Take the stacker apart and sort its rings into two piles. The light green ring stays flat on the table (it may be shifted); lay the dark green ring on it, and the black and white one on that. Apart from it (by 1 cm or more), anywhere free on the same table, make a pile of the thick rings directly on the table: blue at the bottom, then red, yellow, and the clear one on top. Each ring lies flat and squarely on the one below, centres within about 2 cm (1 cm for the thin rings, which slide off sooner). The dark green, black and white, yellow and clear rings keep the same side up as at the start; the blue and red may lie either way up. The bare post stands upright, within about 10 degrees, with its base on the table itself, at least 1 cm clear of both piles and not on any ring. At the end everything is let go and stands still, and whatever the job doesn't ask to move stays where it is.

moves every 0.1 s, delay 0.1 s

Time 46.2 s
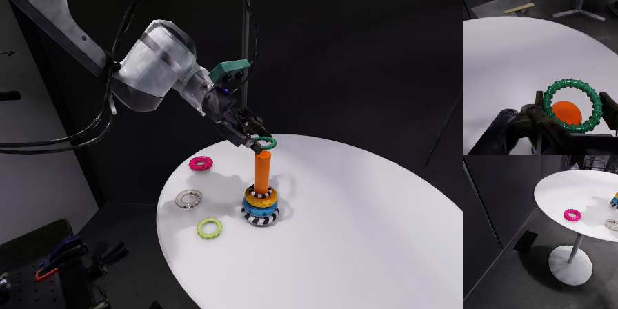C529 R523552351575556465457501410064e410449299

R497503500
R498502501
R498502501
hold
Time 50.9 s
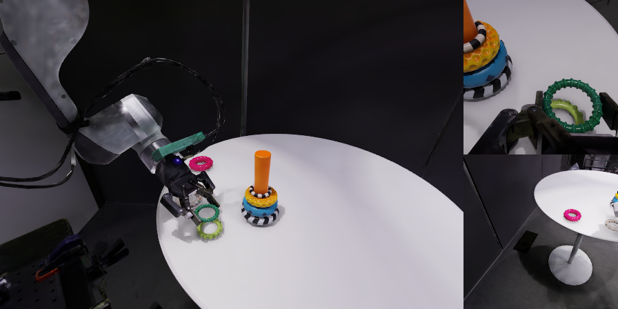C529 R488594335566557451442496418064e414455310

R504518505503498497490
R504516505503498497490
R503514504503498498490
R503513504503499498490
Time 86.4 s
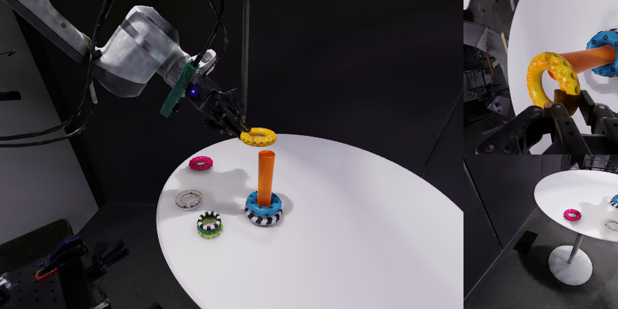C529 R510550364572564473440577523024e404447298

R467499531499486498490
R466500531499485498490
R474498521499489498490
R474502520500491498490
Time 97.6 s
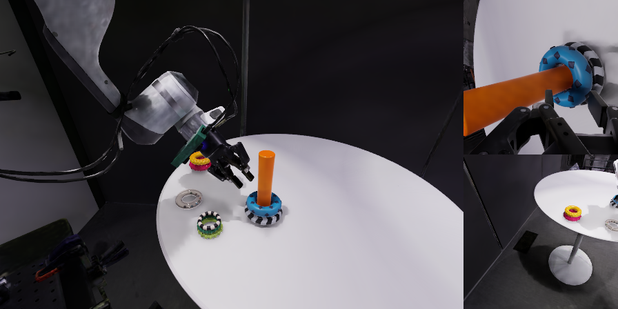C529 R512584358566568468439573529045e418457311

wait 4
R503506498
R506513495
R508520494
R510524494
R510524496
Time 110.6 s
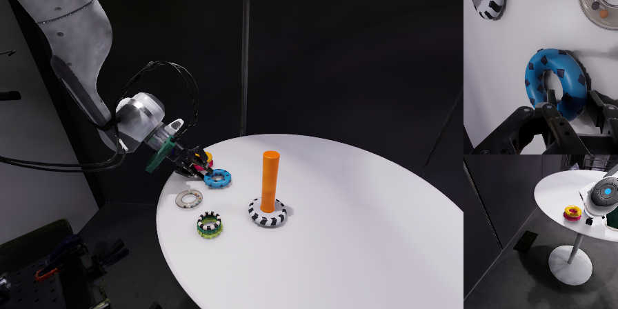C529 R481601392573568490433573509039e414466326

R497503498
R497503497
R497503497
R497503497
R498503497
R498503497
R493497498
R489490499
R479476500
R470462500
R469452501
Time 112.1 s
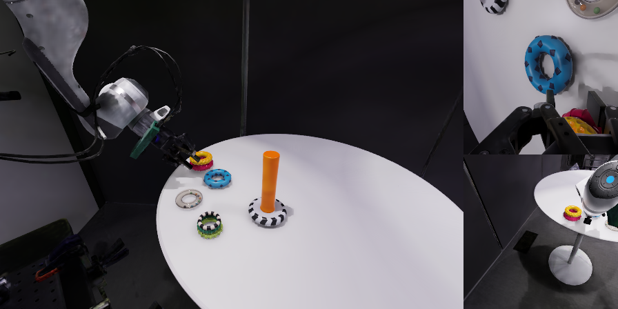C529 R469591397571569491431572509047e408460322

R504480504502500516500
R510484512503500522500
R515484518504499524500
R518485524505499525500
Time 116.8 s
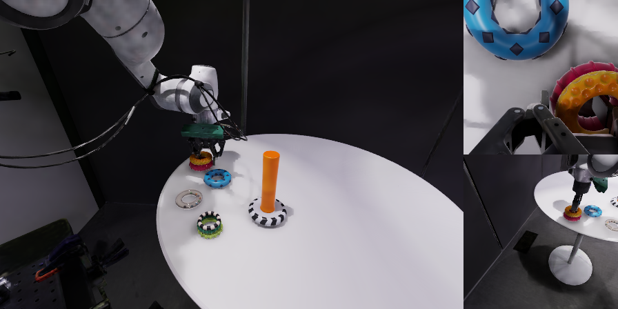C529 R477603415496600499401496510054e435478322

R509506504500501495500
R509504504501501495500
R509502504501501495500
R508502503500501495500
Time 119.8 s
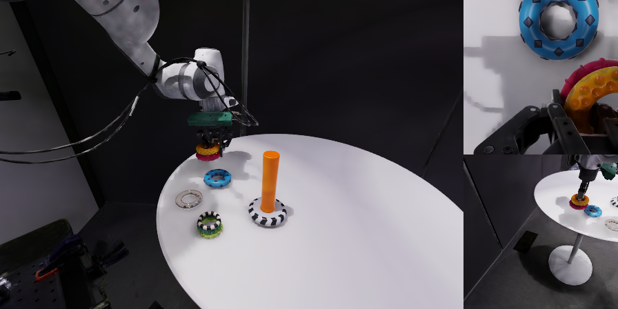C529 R489591410504600500401504514029e433472317

R505491461500498504490
R505490462501497503490
R504490466501497503490
R503490467501497502490
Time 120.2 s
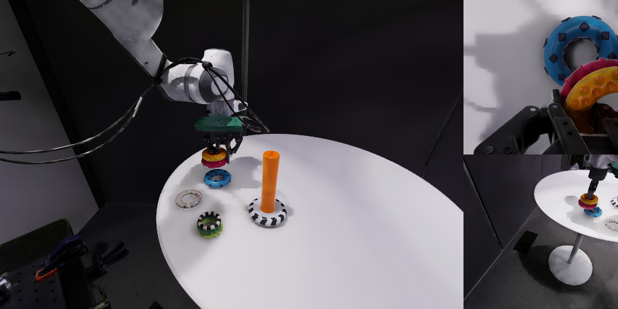C529 R495592399502600498401502514029e434470313

R500490474502498502490
R498495478502498502490
R495498482501498502490
R494500485501498502490
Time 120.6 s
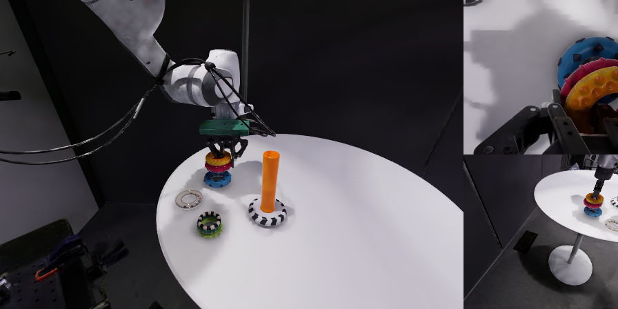C529 R498592393502600499401502513029e435469310

R493501488501498502490
R493502491501498502490
R493503493502498502490
R493504494502497502490
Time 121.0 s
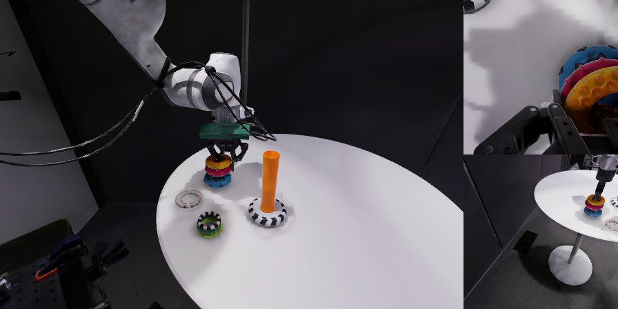C529 R498594391502600498401502514029e436469310

R494503495502497502490
R494504495501498502490
R495504496
R495502496
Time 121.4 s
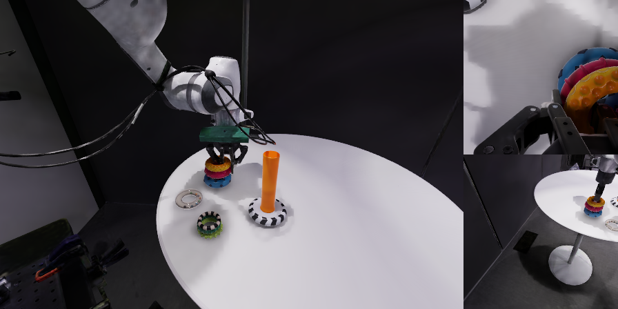C529 R498596391501600499401501513029e436469310

R495500496
R496498497
R496496497
R496496497
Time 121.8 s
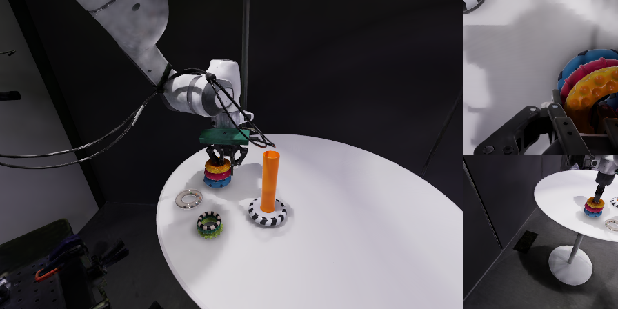C529 R498598390501600499401501513029e436470310

R496496497
R496496497
R496496497
R497496496
R497496496
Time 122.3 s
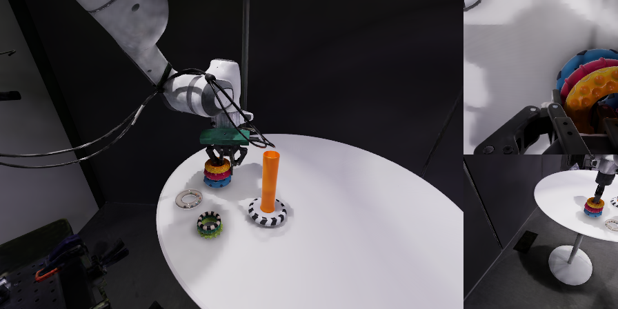C529 R497598391500600499401500512029e436470310

R498496497
R498497498
hold
hold
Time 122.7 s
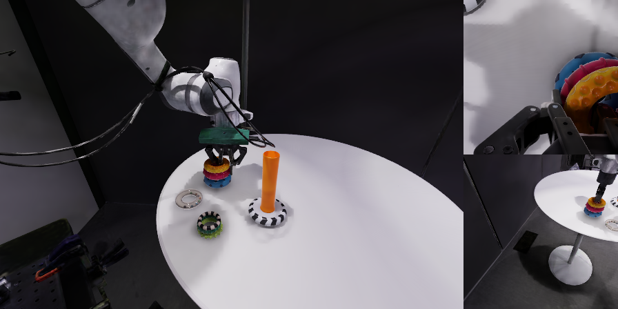C529 R497597389500600499401500512029e436469309

hold
hold
hold
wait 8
R501501501500500500517
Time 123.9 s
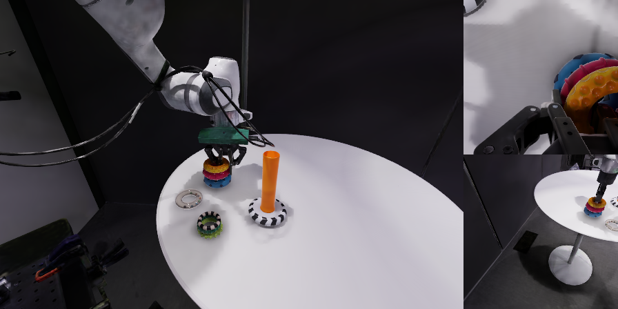C529 R496596389500600499401500512029e435468309

R501501501500500500517
R501501501500500500517
R501501501500500500510
hold
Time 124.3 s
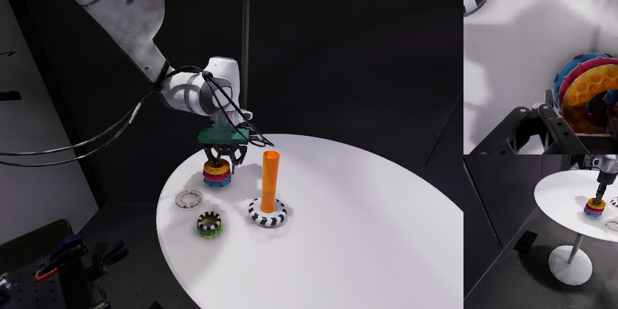C529 R496596389500600499401500512046e435468309

hold
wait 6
R501492501
R500484501
R500467500
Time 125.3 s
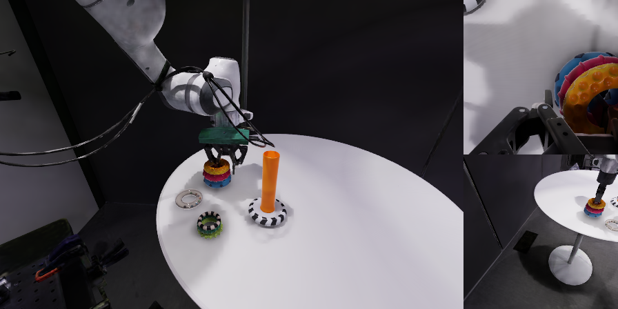C529 R497596390500600500401500512046e435468309

R498451498
R493444491499500501507
R488443485499499501507
R477461472498500501505
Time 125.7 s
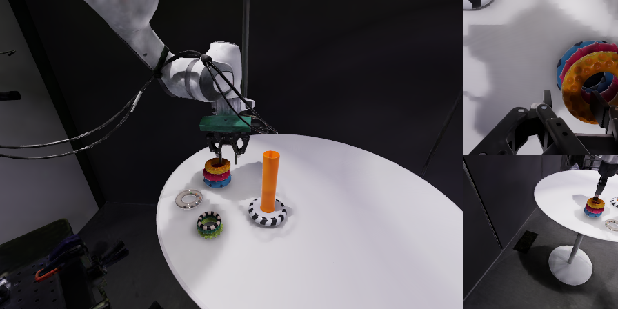C529 R498586392501600501401501512051e433465307

R467479460
R465493458
R462500454
R462501454499500500500
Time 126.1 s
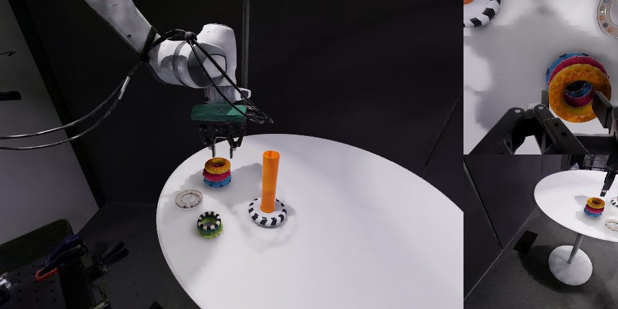C529 R493579385500600500401500513053e427458303

R463501455
R468499461
R472497464500501498500
R475496469
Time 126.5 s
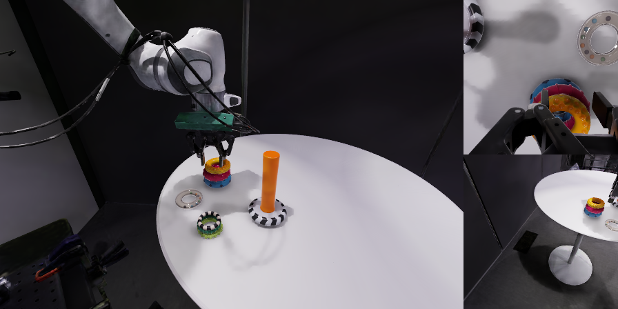C529 R486582376499600500401499514053e421454299

R477497471
R480497474
R482497477
R485496480
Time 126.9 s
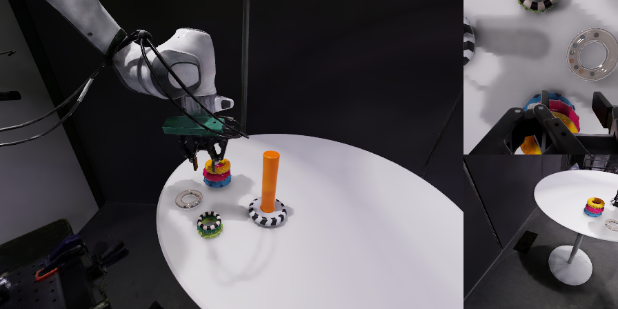C529 R481582371500600500401500514053e416451297

R486496482
R487496483
R487496483
R488496483
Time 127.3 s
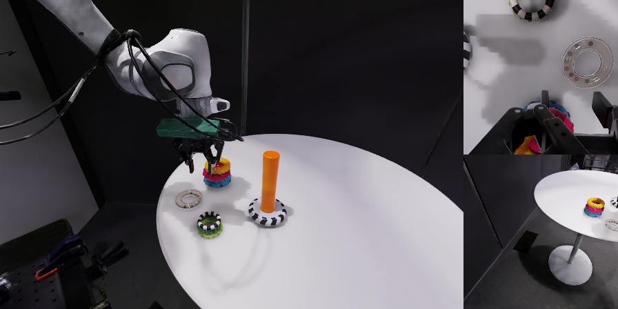C529 R479582368500600500401500514053e414449295

R490496485
R492496488
R493496490
R493496491
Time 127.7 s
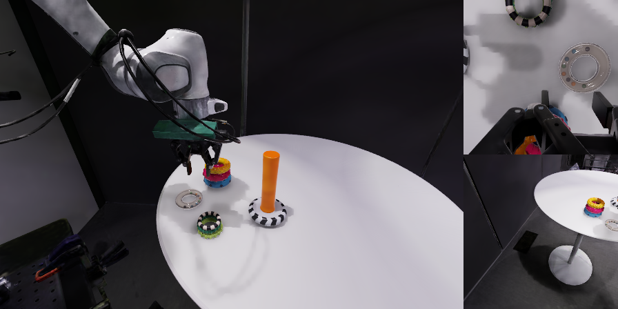C529 R478583366500600500401500514053e413449295

R494496491
R494496491
R495496492
R496496494
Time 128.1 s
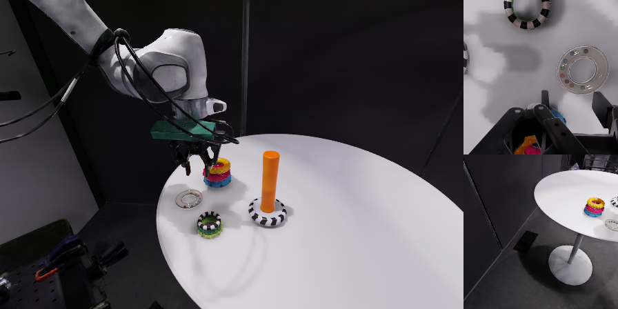C529 R477582365500600500401500514053e412448294

R497497497
hold
hold
R501502501
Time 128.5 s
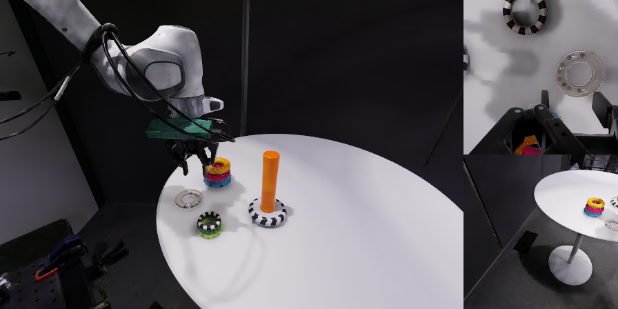C529 R476581364501600500401501514053e409447293

R502502502
R502502502
R501502502
R501502502
R501502502
R501502502
R501502502
R501501502
R502501502
R502500502
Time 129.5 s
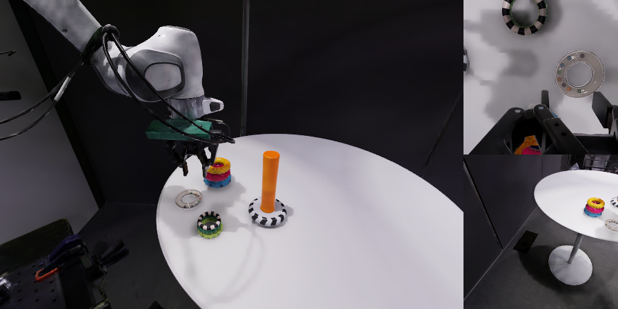C529 R476582364501600500401501514053e409447293

R502499502
hold
hold
hold
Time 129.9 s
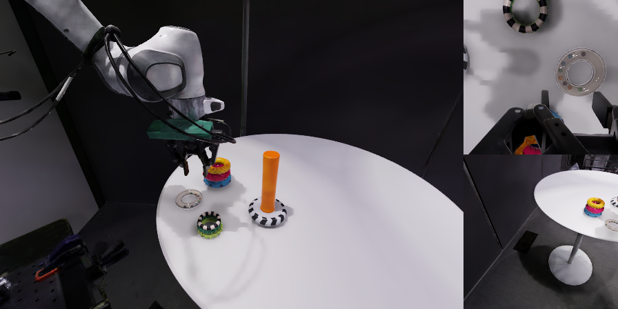C529 R476582364501600500401501514053e410447294

hold
R499506498
R499513498
R499526498
R499537498
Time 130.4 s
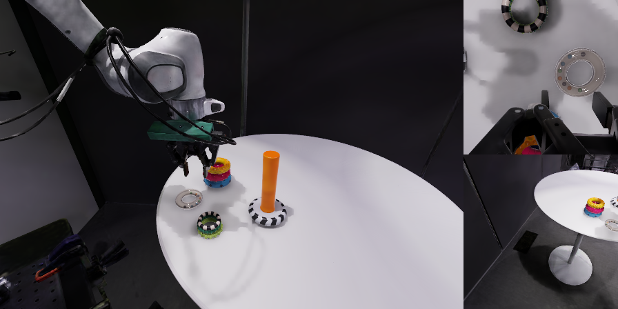C529 R476583365500600500401500514053e411448294

R500542497
R499542496
R499533497
R499527498
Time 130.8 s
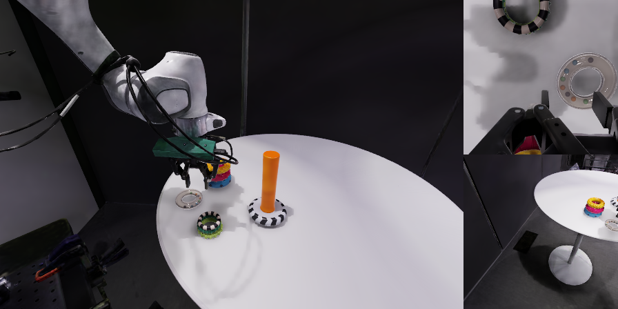C529 R476594364499600501401499513053e418452296

R499520498499502498500
R500517499499502498500
R500511499499502498500
R501510499499502498500
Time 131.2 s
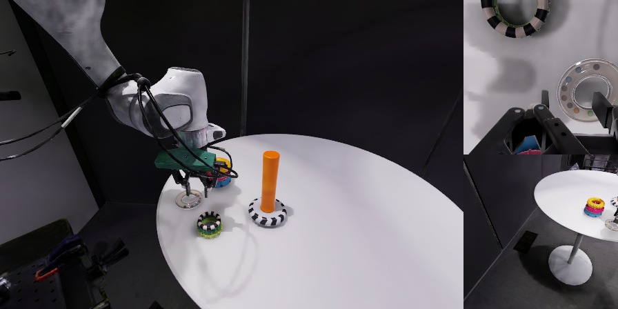C529 R475600364498600501401498513053e423454298

R502509499499502498500
R502510500499502498500
R502509500499502498500
R502509500
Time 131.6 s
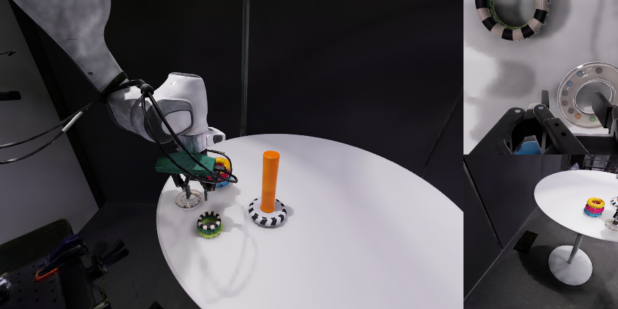C529 R475603364498600500401498513053e424455299

R502509500
R502506500
R502504500
R502502500
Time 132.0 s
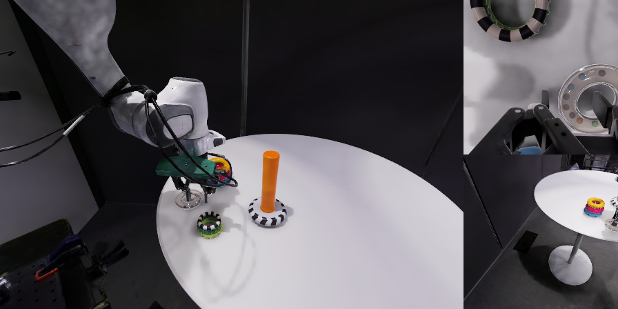C529 R475605364498600500401498513053e425457300

R502501500499502498500
R502501500499502498460
R501501500499501498460
R501501500500501499460
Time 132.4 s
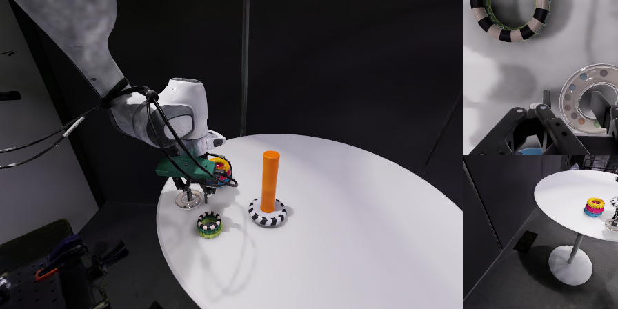C529 R475605364499600500401499514045e426457300

R500500500500500499460
R500500499500500500470
R500500499500500500477
R499500499500500500477
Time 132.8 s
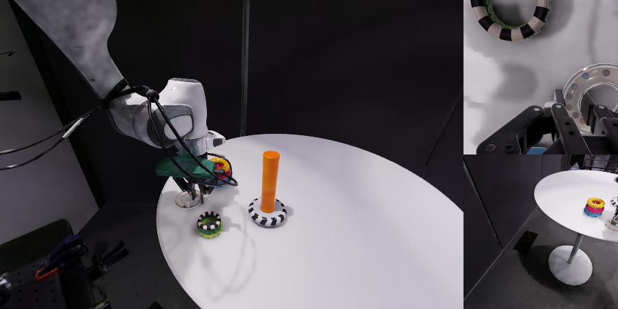C529 R476605364500600500401500515024e425456301

R499500499500500500477
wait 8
R499493499
R499485499
R499468499
R499451499
R497437498
R496429497
R499433501
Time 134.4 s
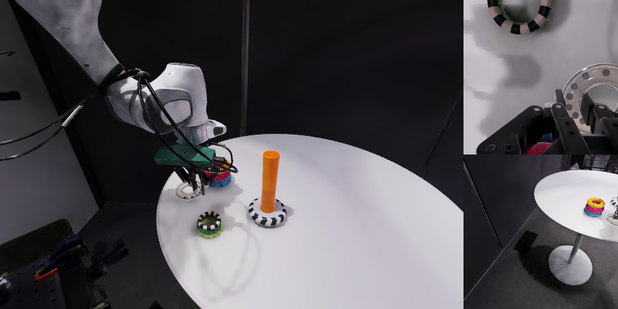C529 R477595365501600500401501516024e420453298

R503440507
R512459518
R520475529500498503490
R522488533500498504490
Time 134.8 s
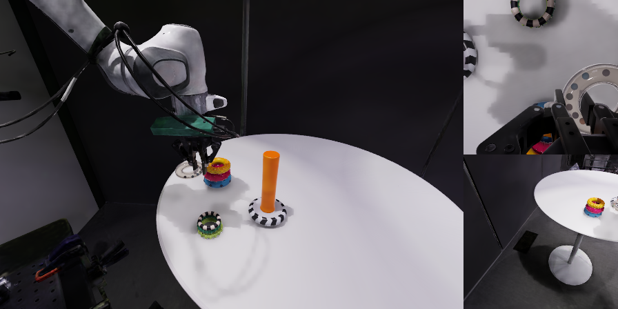C529 R480579367503600500401503516024e411448295

R526496538500498504490
R529501542500498504490
R530502542499499503490
R529503541499499503490
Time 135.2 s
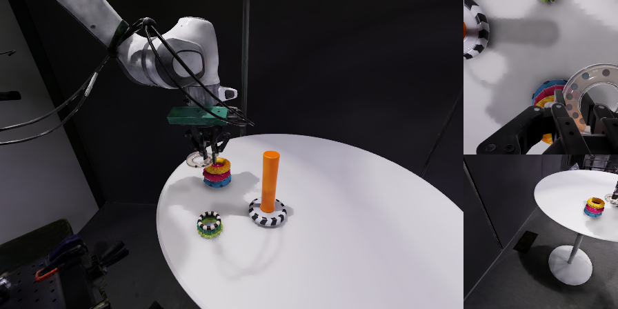C529 R486577376503600501401502515024e417451298

R527503536499500503490
R524502531
R519506523
R514509517
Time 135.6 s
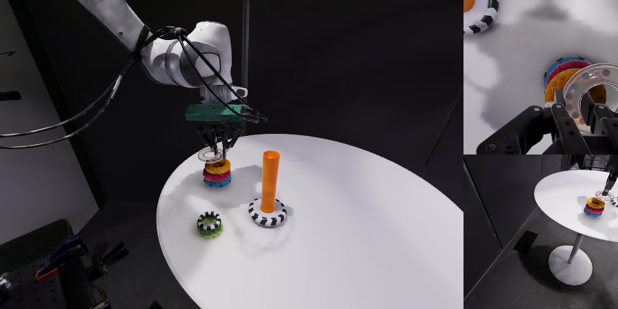C529 R493578385502600501401501515024e425457303

R509510512
R505509508
R504507506
R503506505
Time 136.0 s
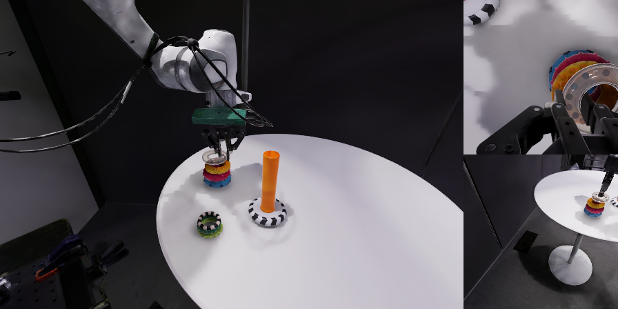C529 R495582388501600501401501515024e428461305

R503505505
R503505505
R504505505
R504503506
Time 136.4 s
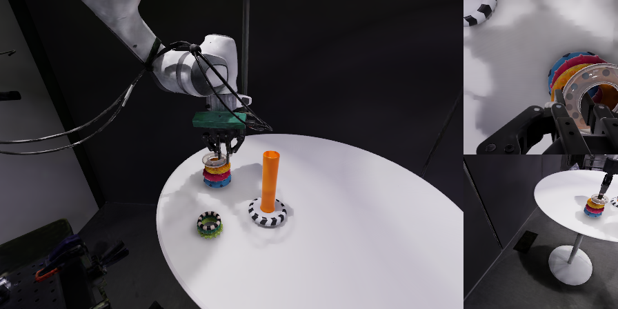C529 R495585388500600500401500515024e429462306

R504500506
R504498506
R504497506
R504497506
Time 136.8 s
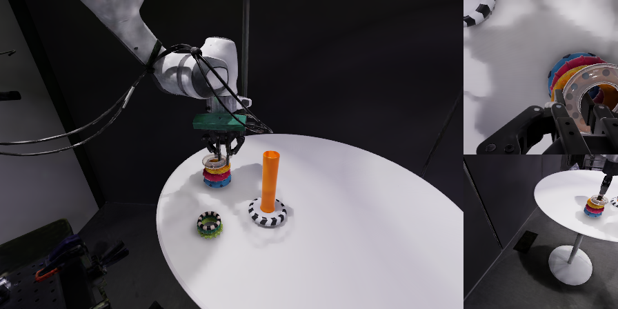C529 R495586388500600500401500515024e430462306

R504497506
R504498505
R502499503
hold
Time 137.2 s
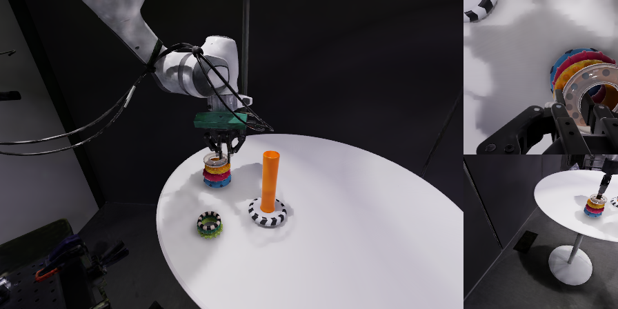C529 R496585389500600501401500515024e430462306

hold
R499500498
R499499498
hold
